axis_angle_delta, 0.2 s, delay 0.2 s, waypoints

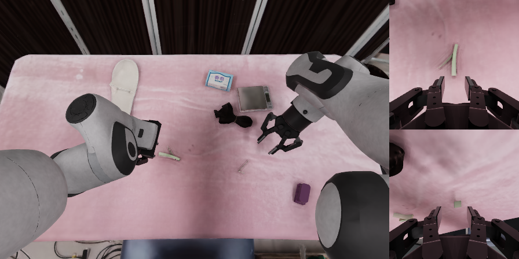R 483 -246 93, -40 49 -77, -70 -71 -9, 40. L 450 121 103, 7 -27 -96, -98 16 -11, 33. Camera 217 -14 849, 38 0 -93, 4 -100 1

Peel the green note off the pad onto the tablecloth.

right position: 0.0 0.0 -0.1; rotation: 0.52 -0.80 0.30 0.3; gripper: 4.0
left position: 0.1 0.0 -0.2; rotation: 0.78 0.46 -0.42 0.7; gripper: 3.3
